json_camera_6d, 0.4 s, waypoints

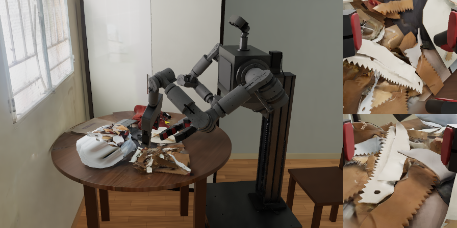R -10 134 1991, -66 36 -65, -71 -3 70, 106. L -114 121 1911, -8 57 81, 38 -74 56, 106. Camera 880, 0 -94 -34
{"right": {"position": [-0.010, 0.134, 1.991], "rotation": [-0.237, -0.931, -0.276, -0.709, -0.028, 0.704], "gripper": 0.106}, "left": {"position": [-0.114, 0.121, 1.911], "rotation": [-0.920, -0.358, 0.159, 0.382, -0.736, 0.558], "gripper": 0.106}}

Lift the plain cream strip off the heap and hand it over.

{"right": {"position": [-0.010, 0.134, 1.991], "rotation": [-0.236, -0.932, -0.276, -0.709, -0.029, 0.705], "gripper": 0.106}, "left": {"position": [-0.114, 0.125, 1.914], "rotation": [-0.917, -0.362, 0.167, 0.390, -0.733, 0.558], "gripper": 0.106}}
